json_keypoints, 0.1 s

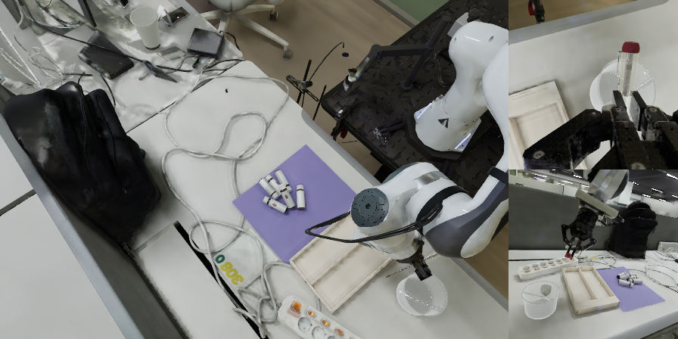R 434 195 200, -38 45 -81, 42 86 29, 13. Camera 847 67 1041, -29 -33 -90, -76 65 1
{"arm": {"points": [479.5, 140.3, 296.8, 426.9, 180.4, 195.3, 440.8, 208.9, 204.7]}}

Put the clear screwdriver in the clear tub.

{"arm": {"points": [479.9, 165.2, 267.0, 417.9, 235.2, 191.1, 432.8, 248.6, 194.0]}}
